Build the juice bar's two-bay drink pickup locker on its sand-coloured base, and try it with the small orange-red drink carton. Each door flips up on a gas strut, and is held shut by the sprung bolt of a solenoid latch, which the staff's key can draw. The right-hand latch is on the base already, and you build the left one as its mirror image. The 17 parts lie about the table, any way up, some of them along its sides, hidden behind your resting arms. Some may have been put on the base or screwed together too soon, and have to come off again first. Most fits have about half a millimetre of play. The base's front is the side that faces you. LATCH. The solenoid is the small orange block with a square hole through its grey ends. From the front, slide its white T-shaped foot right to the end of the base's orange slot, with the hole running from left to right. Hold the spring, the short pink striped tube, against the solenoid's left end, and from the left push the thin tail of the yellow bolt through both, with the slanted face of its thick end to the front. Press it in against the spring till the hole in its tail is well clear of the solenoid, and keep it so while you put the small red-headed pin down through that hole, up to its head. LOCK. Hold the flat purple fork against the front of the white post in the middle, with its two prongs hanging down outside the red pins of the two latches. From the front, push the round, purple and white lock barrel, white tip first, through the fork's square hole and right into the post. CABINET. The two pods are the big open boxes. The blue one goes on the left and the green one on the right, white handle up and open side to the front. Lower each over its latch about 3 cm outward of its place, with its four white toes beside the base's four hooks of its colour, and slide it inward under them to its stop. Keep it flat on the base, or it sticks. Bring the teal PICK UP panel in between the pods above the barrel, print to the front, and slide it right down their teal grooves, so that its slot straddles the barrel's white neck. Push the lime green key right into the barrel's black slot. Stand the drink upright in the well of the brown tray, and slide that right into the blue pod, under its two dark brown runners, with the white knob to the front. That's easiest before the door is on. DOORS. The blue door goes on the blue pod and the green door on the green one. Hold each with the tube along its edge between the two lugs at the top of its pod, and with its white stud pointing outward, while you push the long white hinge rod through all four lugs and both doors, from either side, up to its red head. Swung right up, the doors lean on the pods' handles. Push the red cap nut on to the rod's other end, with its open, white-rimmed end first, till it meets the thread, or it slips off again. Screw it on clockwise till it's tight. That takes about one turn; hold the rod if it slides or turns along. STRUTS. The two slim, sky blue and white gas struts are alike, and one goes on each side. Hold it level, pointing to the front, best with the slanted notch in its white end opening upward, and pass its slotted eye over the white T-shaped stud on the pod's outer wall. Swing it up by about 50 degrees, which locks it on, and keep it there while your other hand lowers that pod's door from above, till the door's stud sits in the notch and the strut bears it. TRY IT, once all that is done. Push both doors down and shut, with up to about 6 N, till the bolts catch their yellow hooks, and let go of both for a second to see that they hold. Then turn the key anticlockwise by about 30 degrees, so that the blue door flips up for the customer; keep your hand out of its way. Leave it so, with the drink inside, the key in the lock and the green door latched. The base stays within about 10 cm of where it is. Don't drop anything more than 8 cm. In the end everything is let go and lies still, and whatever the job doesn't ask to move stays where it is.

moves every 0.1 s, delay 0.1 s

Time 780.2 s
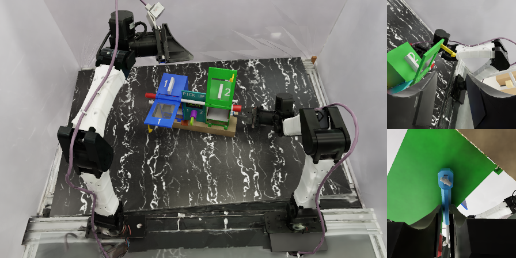C559 R533713393409525534487559420011 L498641398596512524525429434040

R506500501496504499490 L525503515527505505500
R506500501496504499490 L521521514525503507500
R506500501496504499490 L517537513523502508500
R506500501496504499490 L510549511518500509500
R506500501496504499490 L504552510514498508500
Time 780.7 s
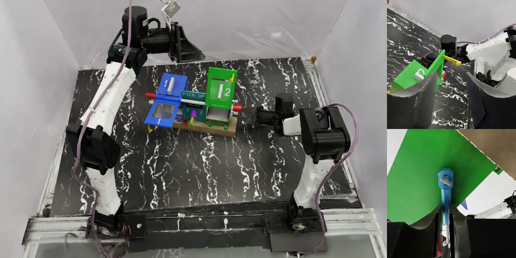C559 R533713393409525534487559420011 L506644399598512519522450417040

R506500501496504499490 L499540507513497506500
R506500501496504499490 L497517505514497503500
R505500501496504500490 L497504503514497501500
R505501501497504500490 L498501502513497500500
R505501500498503500490 L498506502510497501500
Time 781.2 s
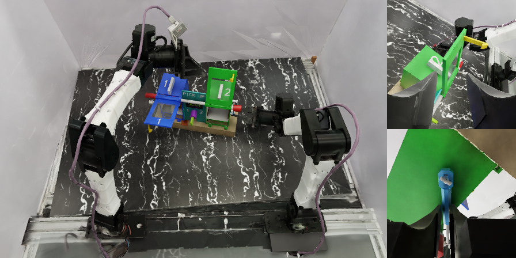C559 R533713393410527534485556419011 L506659400596518520526457414040

R504501499 L498509503508497501500
R503501499 L499509504507498501500
R502501498 L499509503507498501500
R502502498 L499506503507498501500
R501501498 L499505503507498501500
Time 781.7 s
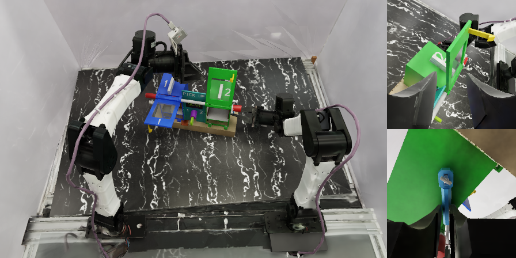C559 R533713393411528536484556418011 L505664399596519521527459413040

R501501498 L499504502507498501500
R501501498 L499502502506498501500
R501501499 L499500502506498500500
R501501499 L500497503505498500500
R501502499 L500497503505498500500
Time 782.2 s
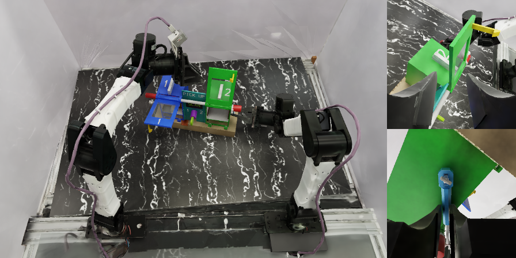C559 R533713393411527536484556419011 L505666399596519522528460413040

R501502499 L500497503505498500500
L500497503505498500500
L500497502504498500500
L500498501503499500500
hold
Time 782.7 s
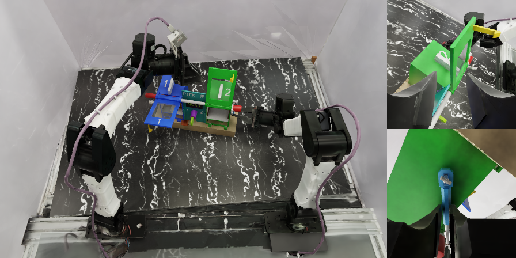C559 R533713393411527536484556419011 L505665400595518524529464412040

hold
L500502500
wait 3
R501501499500499501490
R502501499501498502490
R502501499501498502490
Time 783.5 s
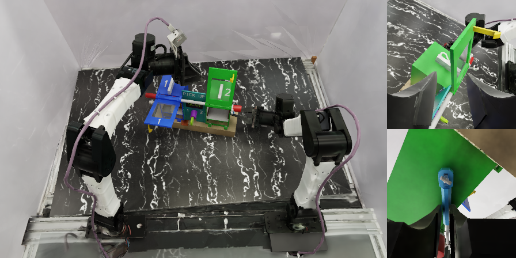C559 R533713393411527536484556419011 L505665400595518525530465411040

R501501500501498502490
hold
hold
hold
hold
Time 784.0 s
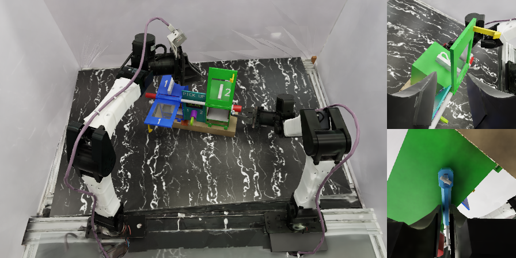C559 R534713393410525535485557419011 L505665400595518525530465411040

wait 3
R499501501498500500490
R498500500497501499490
R498500501497501499490
R498500500497501499490
R498501500497501499490
R498500501
R498500500
R498500500
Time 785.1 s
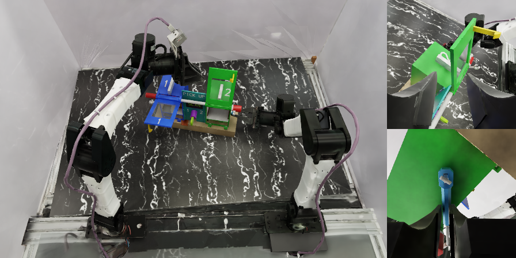C559 R534713393410525535485557419011 L505665400595518525530465411040

R498500500
hold
hold
hold
hold
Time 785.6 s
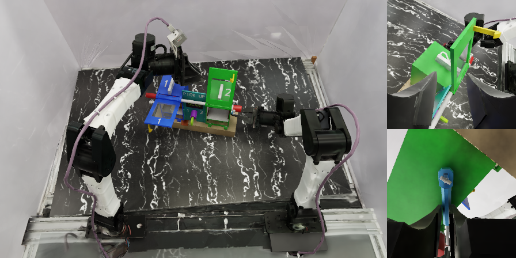C559 R534713393410526535484556418011 L505665400595518524530464411040

hold
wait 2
L507507499
L514512497
L521518496
L524517498
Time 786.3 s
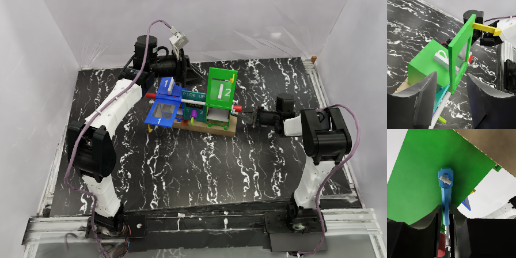C559 R534713393410527535484555418011 L507668398595519522528463411040

L521510501506498498500
L516504502509497497500
L508494501515496495490
L502482499520496494490
L498467495526496492493
